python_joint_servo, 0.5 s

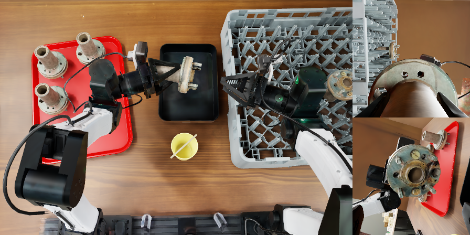R joints -3 82 38 25 -67 55, 335 -104 235, 38 92 -12, 21 -22 -95, 95. L joints -9 106 47 56 63 -88, 384 23 217, 27 -96 -1, 2 -1 100, 46. Camera 42 30 909, 30 -1 -95, -3 -100 0
right.servo_j([-0.048, 1.435, 0.665, 0.436, -1.177, 0.958])
right.gripper.move(0.095)
left.servo_j([-0.154, 1.844, 0.816, 0.974, 1.104, -1.533])
left.gripper.move(0.046)

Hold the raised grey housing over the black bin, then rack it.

right.servo_j([0.045, 1.579, 0.567, 0.870, -1.187, 1.387])
left.servo_j([-0.155, 1.860, 0.808, 0.981, 1.102, -1.537])
left.gripper.move(0.000)
